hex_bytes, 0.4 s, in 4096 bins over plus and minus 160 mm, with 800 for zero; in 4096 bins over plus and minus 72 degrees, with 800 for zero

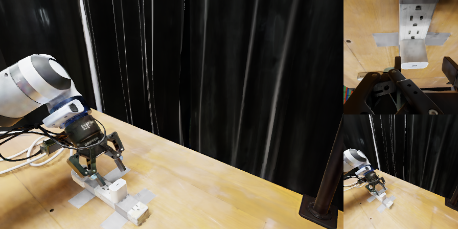R -155 371 416, 53 77 -35, 59 -4 81, 61. Camera 451, 0 43 90, 100 0 0

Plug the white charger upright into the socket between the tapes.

7578086578077FE7FC4A8
